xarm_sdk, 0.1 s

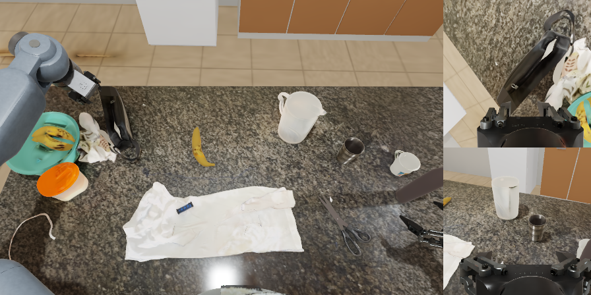R 296 -461 238, 76 29 -58, 35 -94 -1, 103. L 668 446 228, 42 11 -90, -79 54 -30, 45. Camera 109 31 889, 49 0 -87, 0 -100 0
right.set_servo_cartesian([296.1, -461.3, 238.3, -179.1, -54.6, 19.8])
right.set_gripper_position(850)
left.set_servo_cartesian([668.5, 446.1, 228.4, -161.6, 18.0, -118.6])
left.set_gripper_position(372)

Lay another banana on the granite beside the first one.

left.set_servo_cartesian([658.0, 508.4, 259.7, -159.0, 15.3, -109.4])
left.set_gripper_position(375)
